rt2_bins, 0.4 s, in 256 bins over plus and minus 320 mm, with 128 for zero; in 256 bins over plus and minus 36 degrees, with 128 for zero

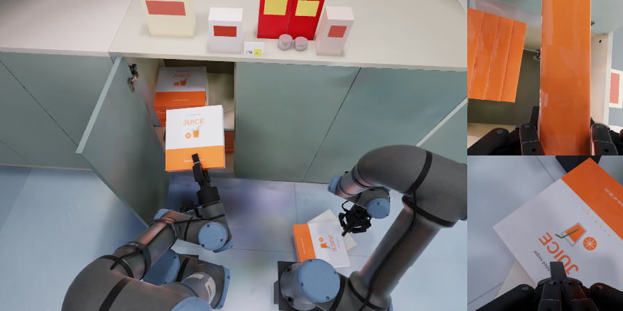R 249 -473 231, -44 25 -86, 49 87 0, 0. L 361 166 636, 88 37 29, -36 12 93, 40. Camera -111 7 1454, 51 3 -86, 7 -100 0

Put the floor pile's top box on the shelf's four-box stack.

0 128 128 128 128 128 128 255 151 131 132 140 142 126 253
